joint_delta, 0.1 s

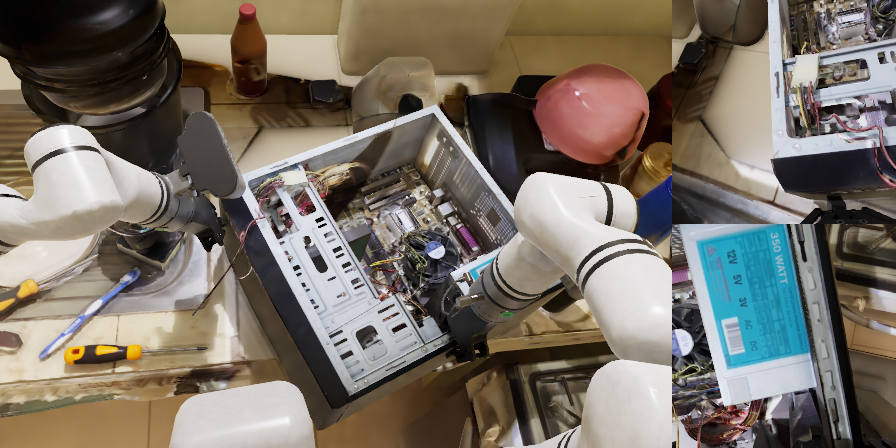R joints -8 -41 -97 -110 0 -67 247, 199 -261 158, -3 6 -100, -98 -21 1, 30. L joints -80 -69 109 92 93 92 -177, 398 41 150, 33 -30 -89, -92 -33 -23, 0. Camera 15 -6 849, 47 -15 -87, -11 -99 11

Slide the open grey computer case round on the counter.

R482478526510536501534498 L498484506463529472577500
